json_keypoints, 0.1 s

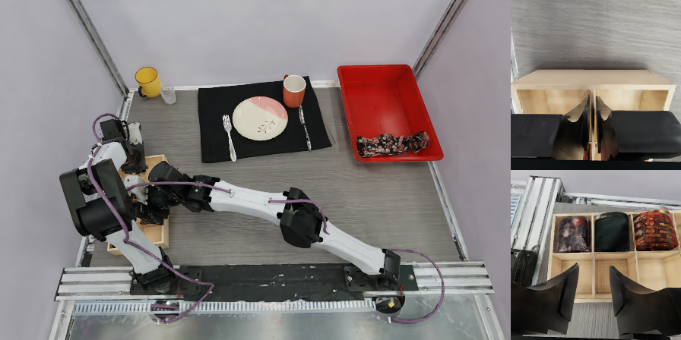R 173 370 103, -11 89 -45, 99 12 -2, 40. L 362 430 36, 46 6 -89, 13 -99 0, 3. Camera -138 39 911, 48 1 -87, -2 -100 -2
{"right": {"points": [186.1, 263.5, 156.4, 143.0, 366.6, 103.4, 202.5, 373.5, 102.5]}, "left": {"points": [307.1, 422.3, 142.1, 363.7, 418.2, 35.8, 360.8, 441.1, 35.9]}}

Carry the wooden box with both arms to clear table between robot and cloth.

{"left": {"points": [303.7, 414.9, 149.1, 358.6, 410.8, 42.0, 356.2, 430.7, 41.9]}}
